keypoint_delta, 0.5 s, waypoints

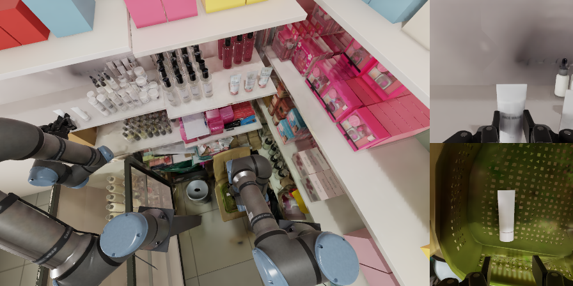R 51 1440 178, -17 99 -1, 38 5 -92, 49. L -732 583 415, -26 13 96, 96 -1 27, 28. Camera 650, -5 91 41, 100 6 0

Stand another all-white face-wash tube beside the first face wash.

R500550500498500504502500496 L502514498478500494522500506
